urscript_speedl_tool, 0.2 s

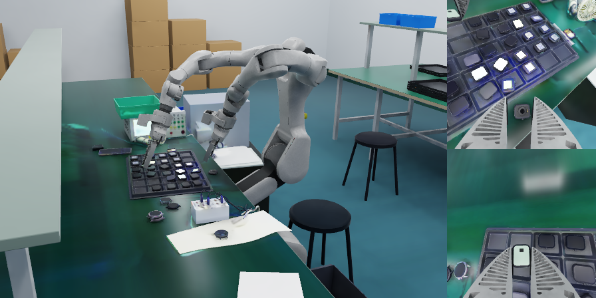R -335 716 1776, -34 89 -31, -30 21 93, 36. L -68 716 1875, -36 90 24, 31 -13 94, 50. Camera 806, 0 34 94, 100 0 0

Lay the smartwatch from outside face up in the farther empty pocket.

speedl(in_tool([0.032, -0.033, 0.080, -0.70, 0.30, -0.13]), a=5) # right
rq_move(207) # right
speedl(in_tool([-0.103, 0.019, 0.034, 0.45, -0.36, -0.11]), a=5) # left
rq_move(146) # left
